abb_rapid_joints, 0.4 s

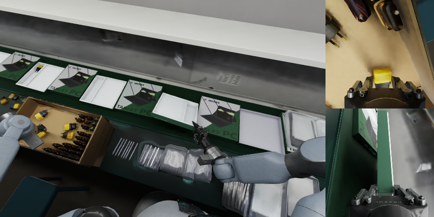R joints -140 -67 57 113 44 -11 59, 514 17 131, 76 58 -30, 43 -10 90, 32. L joints 153 -25 -113 -91 48 -35 52, 221 808 145, 15 47 -87, -89 45 9, 40. Camera 105 75 932, 50 15 -85, 28 -96 0
T_ROB_R: MoveAbsJ [-139.9,-66.7,57.3,113.2,43.9,-11.5,59.1], vmax, fine, tool0;
T_ROB_R: g_MoveTo 32.3;
T_ROB_L: MoveAbsJ [153.5,-24.6,-112.5,-90.8,48.4,-35.4,51.7], vmax, fine, tool0;
T_ROB_L: g_MoveTo 39.7;

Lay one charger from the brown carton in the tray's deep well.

T_ROB_R: MoveAbsJ [-139.7,-68.1,58.9,105.7,43.0,-9.5,51.1], vmax, fine, tool0;
T_ROB_R: g_MoveTo 20.6;
T_ROB_L: MoveAbsJ [153.6,-24.5,-112.7,-90.6,48.0,-36.0,51.8], vmax, fine, tool0;
T_ROB_L: g_MoveTo 24.8;
